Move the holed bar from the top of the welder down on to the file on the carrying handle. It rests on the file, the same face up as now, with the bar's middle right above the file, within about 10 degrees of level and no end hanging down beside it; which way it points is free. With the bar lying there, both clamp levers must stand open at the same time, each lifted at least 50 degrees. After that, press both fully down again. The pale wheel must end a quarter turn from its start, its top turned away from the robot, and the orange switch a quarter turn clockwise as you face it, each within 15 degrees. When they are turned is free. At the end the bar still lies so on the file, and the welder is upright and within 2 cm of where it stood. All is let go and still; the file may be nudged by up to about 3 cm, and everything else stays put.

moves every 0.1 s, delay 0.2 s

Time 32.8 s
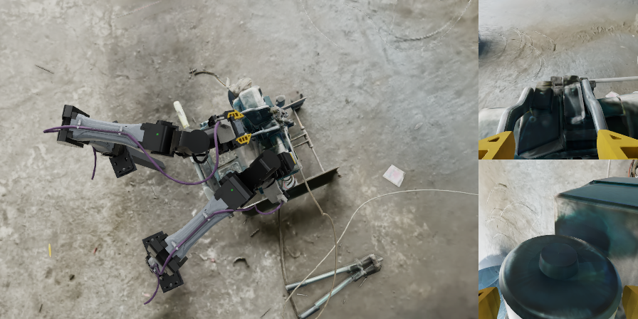C583 R537751274556577530429564469075 L509725299587531539537512408047

R494488495503499501509 L491532499508500495500
R486480489503499500500 L493532499508500495500
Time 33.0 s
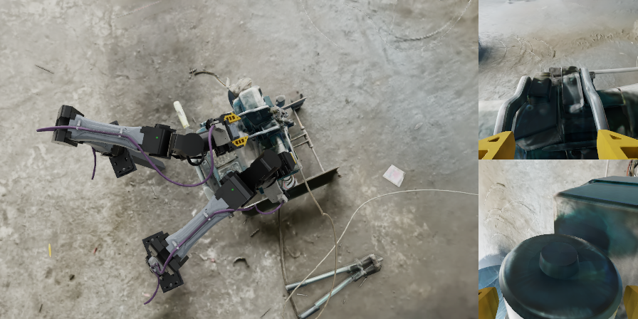C583 R537751275555577531429563468085 L507730298589524539538511408047

R477476478506496499505 L495529499508501495500
R469470468510492498500 L496528499508501495500
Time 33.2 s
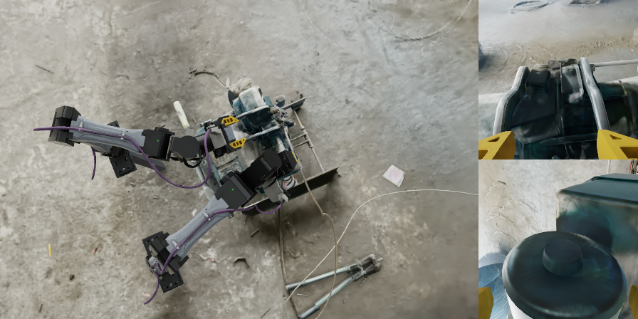C583 R537751275556577531429563468084 L506733298590520540538512408047

R471465469512492497500 L497527499508501499500
R473463467515489496500 L498532498508501501500
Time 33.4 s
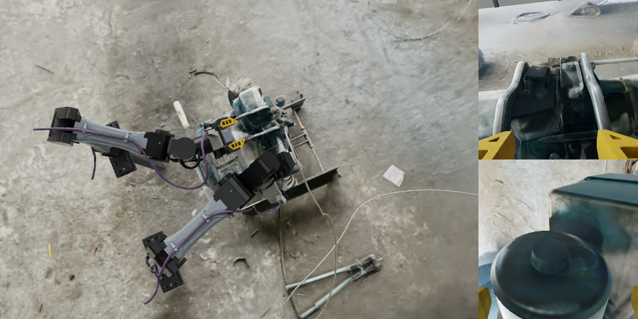C583 R534751273554578532429563467087 L506735298591513540539511408047

R474468470517487495500 L499538498508501503500
R474479474515487497500 L500540498507501504500
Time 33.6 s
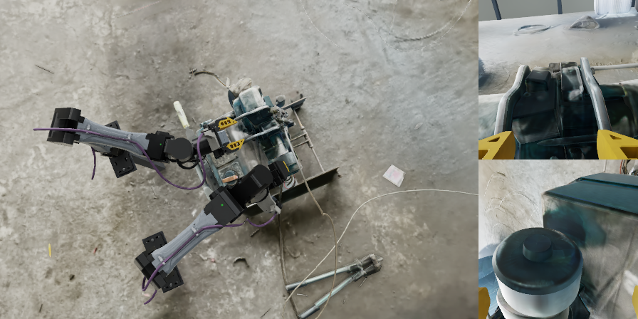C583 R530745266555573539432567469088 L505736298592505540539510409047

R472476475516485496500 L502539499506501507500
R471472476519483495500 L502538499504500510500
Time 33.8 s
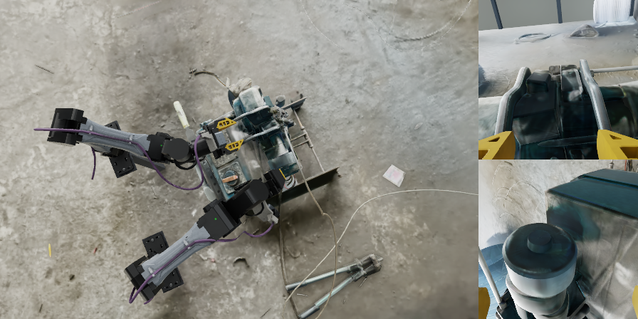C583 R527745261554572544433568470088 L505736297592501539539510409047

R472475478517484496500 L502538499504500512500
R472474479516484496500 L502539499503500513500
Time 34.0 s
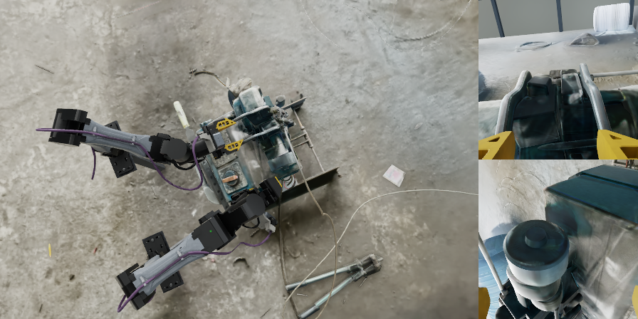C583 R525744257552568552436571471088 L505736297592497539539510409047

R470474483516483495500 L502539499503500514500
R474481489512486497500 L502539499503500514500
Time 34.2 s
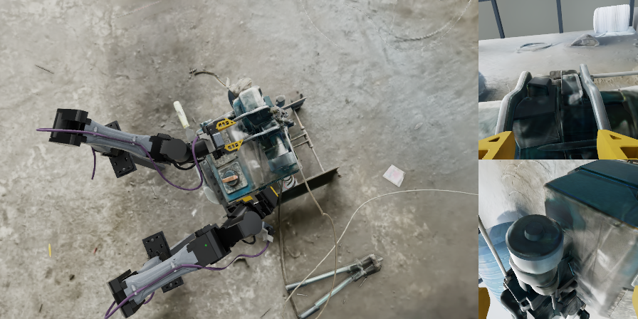C583 R522742251550564558438574473088 L505736297592496539540510409047

R480484495509490498500 L502538499503500513500
R485486502506493498500 L501527499502500510500
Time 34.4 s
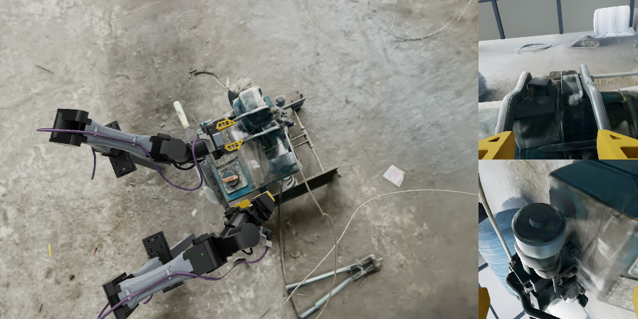C583 R519739247547558566441577475088 L505736297592496540540510409047

R487490502505495499500 L499517498502501507500
R489491500504496499500 L496504496501501503500
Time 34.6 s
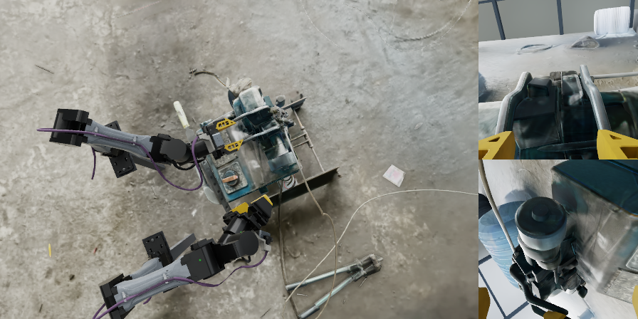C583 R518738248546557568442578475088 L505736297592495540540510409047

R489491499504496499500 L494491495500501498500
R491491499503497499500 L480489489
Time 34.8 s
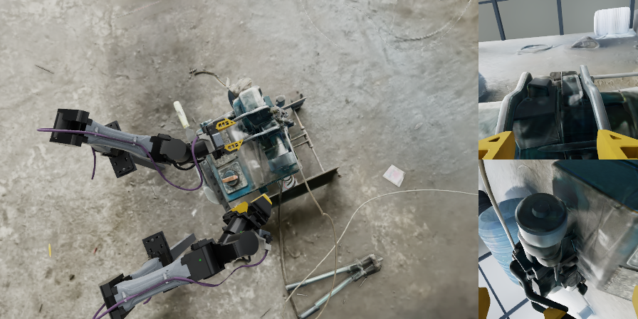C583 R518738248545556569442578475088 L505736297592495540540510409047

R493494499 L468487484500501498500
R497498499 L468485485
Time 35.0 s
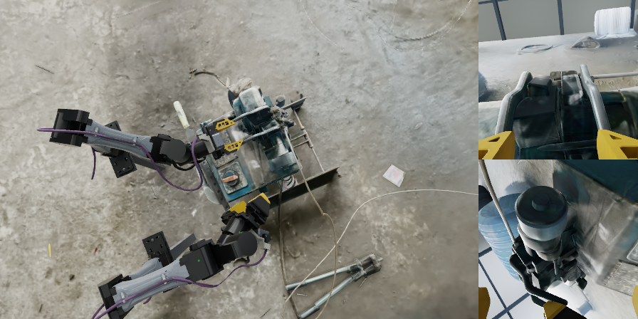C583 R516737249544554571444579475088 L504736297592495540540510409047

R500502498 L466476493499499495500
R501503498 L466468500499498492500
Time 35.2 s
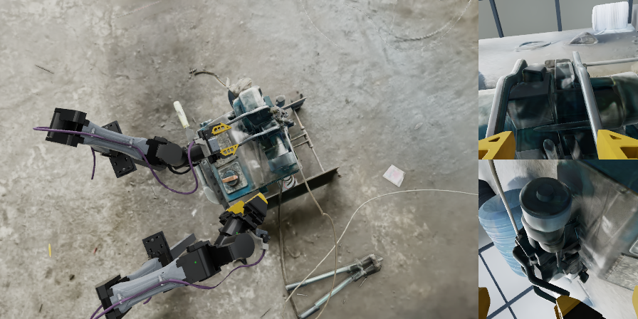C583 R515735249544553573445580475088 L500739293592498538538512408047

R501503498 L464465501499498491500
R500503499 L467463501498499490500
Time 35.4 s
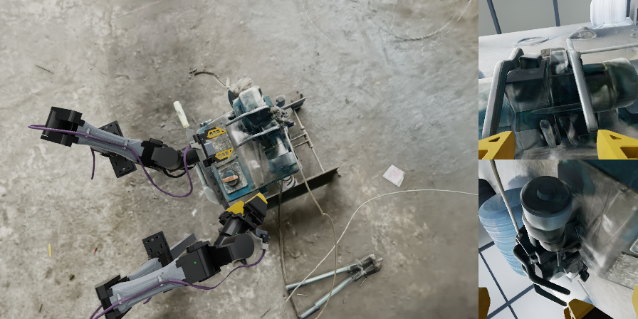C583 R515735249544553573445580476088 L496741292592501538538514408047

R500503500 L475466501498499491500
R500503500 L479469503498499492500
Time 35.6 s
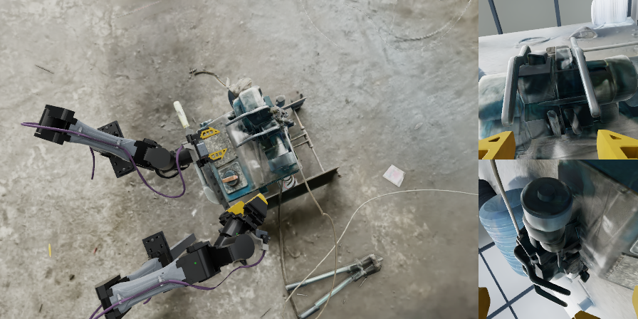C583 R515735248544553573445580476088 L491739291592499538538513409047

R500503500 L481471504499499492500
R500503500 L481471505499500492500
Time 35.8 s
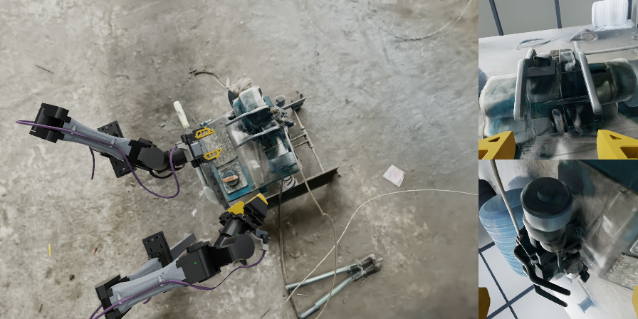C583 R515735248544553573445580476088 L489738291592499539538513409047

R500503500 L481470505498500491500
R500503500 L482469504498500491500
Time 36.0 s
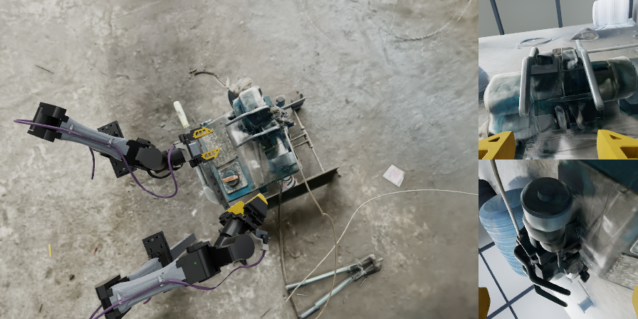C583 R515735248544553573445580476088 L487738292592500539539514409047

R500503500 L483470504498500491500
R500502500 L484471503498500492500
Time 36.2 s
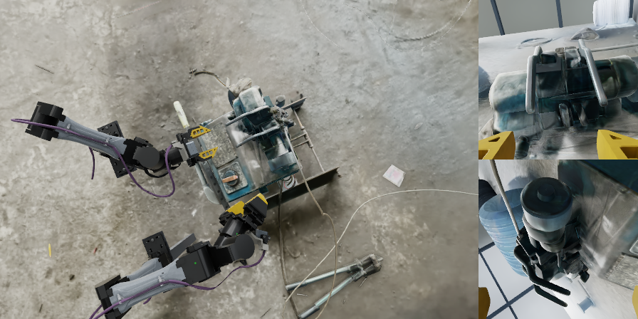C583 R515735248544553573445580476088 L485738292592499539539513409047

R501502500 L487472503498500492500
R501502499 L489472502498500492500
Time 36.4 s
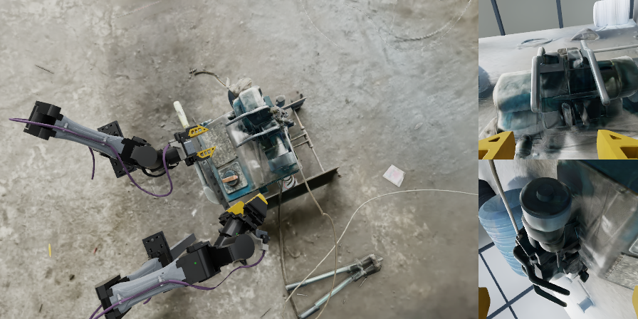C583 R515735248544553573444579475088 L484737293592499539539513409047

L491473502498500491500
L491473502498500491500
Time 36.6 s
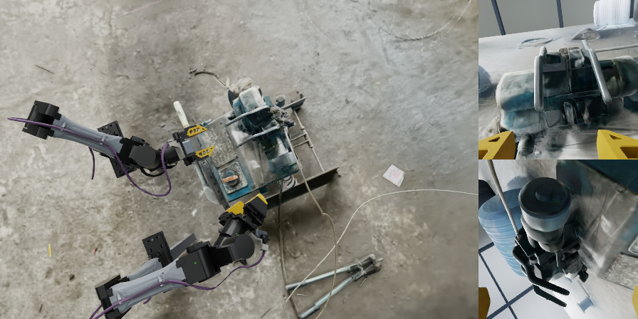C583 R515735248543553573444579475088 L484737293592500540539514409047

L491472501498501491500
L491471501498501491500
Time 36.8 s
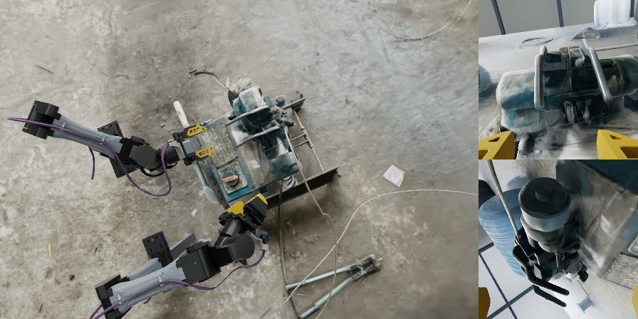C583 R515735248543553573444579475088 L484738293592500540539514409047

L492473501498501491500
L496480500499500493500
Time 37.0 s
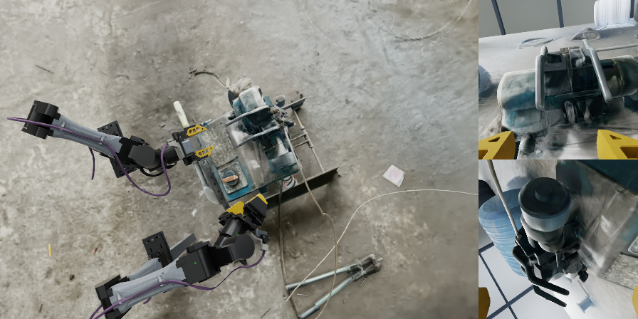C583 R515735248543553573444579475088 L483736293592499540539513409047

L499487499499500495500
L501490499499500496500
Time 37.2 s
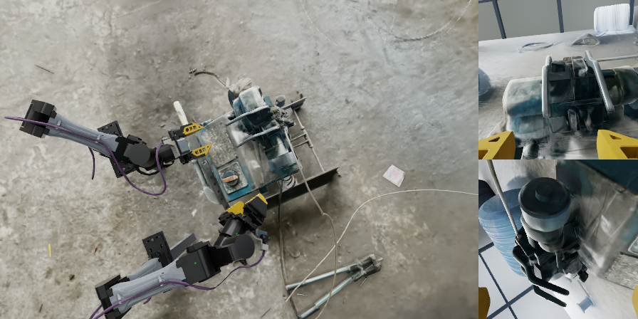C583 R515735248543553573444579475088 L481733293592496539540511409047

L501492500499500497500
L501493501
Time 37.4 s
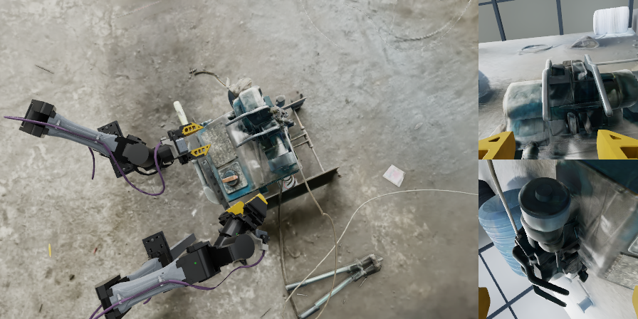C583 R515735248543553573444579475088 L481732293592495539539511409047

L501494500
L501496500
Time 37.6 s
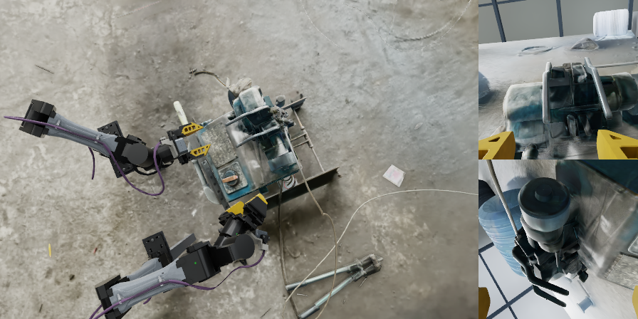C583 R515736248543553573444579475088 L481732293592494539540510409047

L501498500
hold
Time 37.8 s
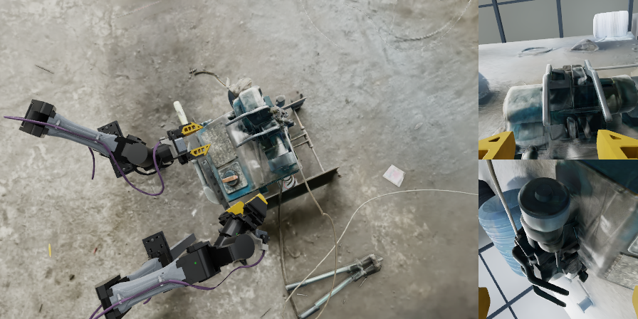C583 R515736248543553573444579475088 L481731293592493539540509409047

hold
hold
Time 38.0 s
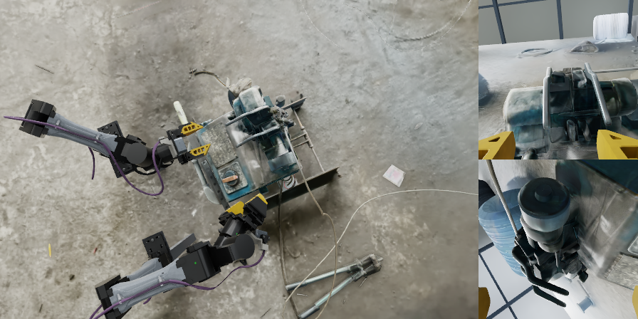C583 R515736248543553573444579475088 L481730293592493539540509409047

hold
hold
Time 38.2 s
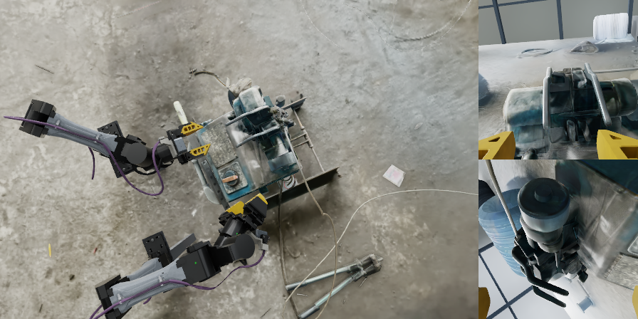C583 R515736248543553573444579475088 L481730293592493539540509409047

hold
hold
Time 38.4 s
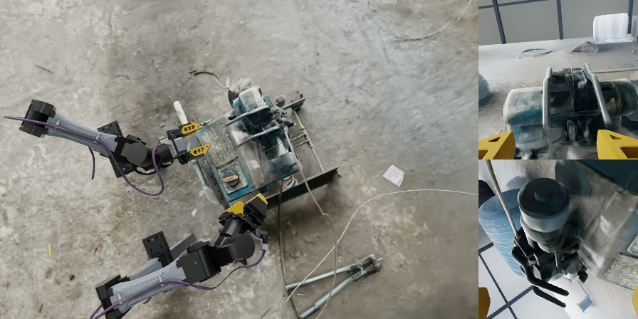C583 R515736248543553573444579475088 L481730293592493539540509409047

hold
hold
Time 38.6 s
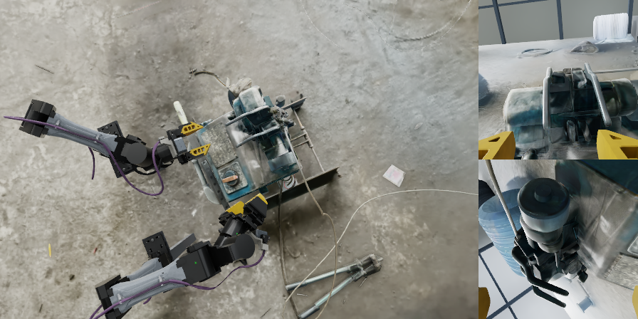C583 R515736248543553573444579475088 L481730293592493539540509409047

hold
hold
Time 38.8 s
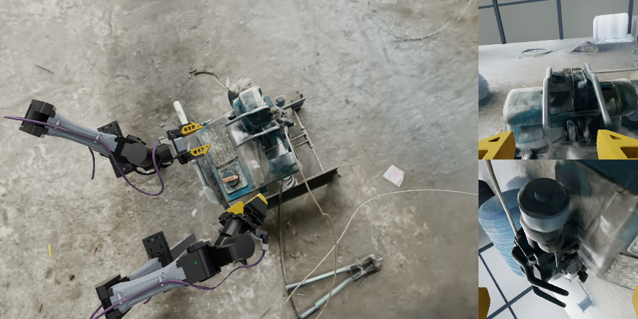C583 R515736248543553573444579475088 L481730293592493539540509409047

hold
hold
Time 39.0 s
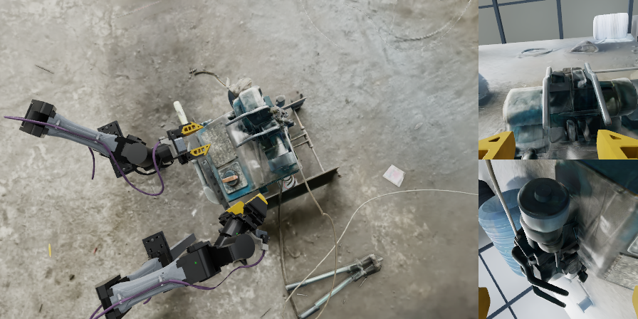C583 R515736248543553573444579475088 L481730293592493539540509409047

hold
hold
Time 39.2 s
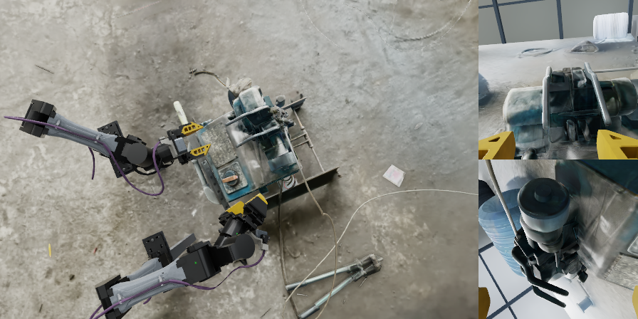C583 R515736248543553573444579475088 L481730293592493539540509409047

done
